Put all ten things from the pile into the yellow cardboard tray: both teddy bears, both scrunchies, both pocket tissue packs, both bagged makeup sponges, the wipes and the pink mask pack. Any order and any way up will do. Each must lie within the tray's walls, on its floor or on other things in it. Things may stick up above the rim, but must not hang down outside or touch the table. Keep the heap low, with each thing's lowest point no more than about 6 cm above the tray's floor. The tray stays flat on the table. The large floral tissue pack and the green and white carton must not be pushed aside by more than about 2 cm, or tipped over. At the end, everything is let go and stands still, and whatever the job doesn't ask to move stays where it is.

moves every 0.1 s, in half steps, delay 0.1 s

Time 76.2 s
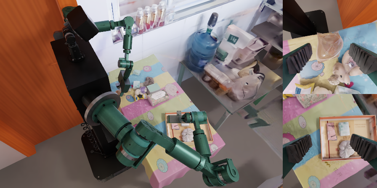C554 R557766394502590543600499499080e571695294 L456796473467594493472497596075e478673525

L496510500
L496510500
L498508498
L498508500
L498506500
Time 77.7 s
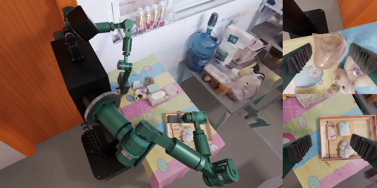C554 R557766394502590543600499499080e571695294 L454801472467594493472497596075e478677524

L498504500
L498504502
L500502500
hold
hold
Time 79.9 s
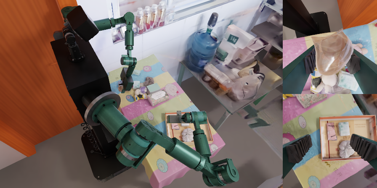C554 R557766394502590543600499499080e571695294 L464783468467594492471498596043e480665524

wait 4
L502500500500498500490e500500502
L506504496500492498490e500500500
L511508489502486496490e500502494
L519510483504480494490e503506490
L523512480504474494490e503506488
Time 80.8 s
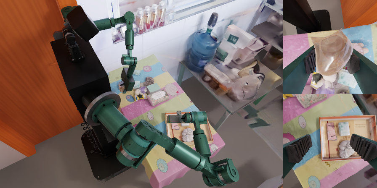C554 R557766394502590543600499499080e571695294 L465784466470595491462496592043e480665523

L526514476504470494490e503506486
L528516472505466492490e503508482
L528516468503462492490e503508482
L531516464502462494490e503510482
L531514462502462494490e503512480
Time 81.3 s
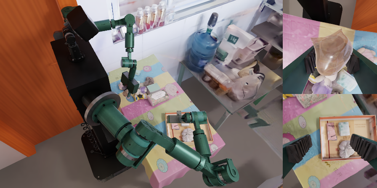C554 R557766394502590543600498499080e571695294 L473788459479597487433496574042e481666519

L527512462500460496490e501510480
L525512462498462496490e501508480
L525510464498464496490e501508480
L521508463496468498490e501508482
L518506465496470500490e501508484
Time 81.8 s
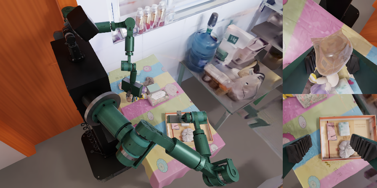C554 R557766394502590543600498499080e571695294 L480791448489597480411499546042e481669514

L514506471496474500490e501506486
L510504477496480500490e501506488
L507502482498484500490e501504492
L505502488498490500490e500504494
L502500496e500502498
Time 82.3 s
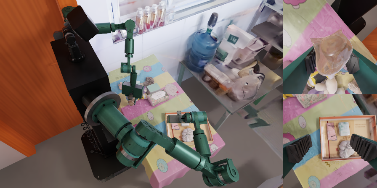C554 R557766394502590543600498499080e571695294 L482792443493597475405500530042e481670511

hold
hold
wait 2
L502518500e498516494
L502552498e495542488
L498558500e493548485
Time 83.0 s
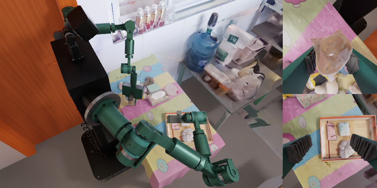C554 R557766394502590543600498499080e571695294 L483795443493597475404501529042e481672511

L494530500e494526494
L498506500
hold
hold
hold
L500500500500500500524
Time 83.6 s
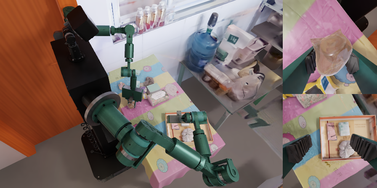C554 R557766394502590543600498499080e571695294 L481801443492597475404500529041e480677509

L500500500500500500524
L500500500500500500520
L500500500500500500508
hold
hold
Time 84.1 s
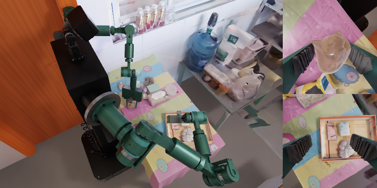C554 R557766394502590543600498499080e571695294 L481801443492597475404500529065e480676510

hold
L502476506
L505452512
L509432519
L509422521
L510426533
L511432545
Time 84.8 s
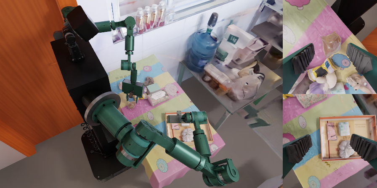C554 R557766394502590543600498499080e571695294 L483784447493596475405501530065e481665516

L508462529
L503490508
hold
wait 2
L512512553510492501500e494506526
L534538677532474498500e476522587
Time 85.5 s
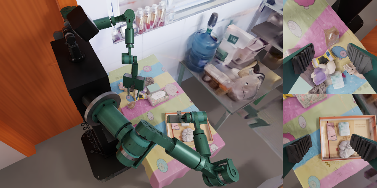C554 R557766394502590543600498499080e571695294 L485779453493597476404500529065e480659523

L533554771548460497500e455536631
L512542729540466499500e454530609
L499518604516484499500e477514548
L501502518
hold
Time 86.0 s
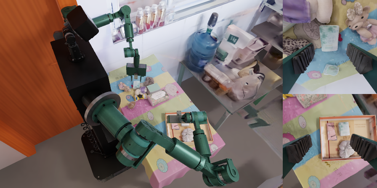C554 R557766394502590543600498499080e571695294 L489788497497600502400497506065e473665543

hold
hold
R500504504e500504506
R493514518498504504500e498516522
R484526535496508506500e495532546
R470536552493512508500e487546567
